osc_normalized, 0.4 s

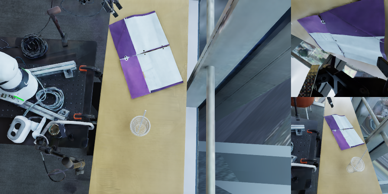R 452 433 125, 60 -45 -66, 9 86 -51, 88. Camera 650 -336 1317, -2 26 -97, 100 8 0

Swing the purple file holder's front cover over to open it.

[0.003, 0.000, -0.002, 0.000, 0.000, 0.000, -0.99]
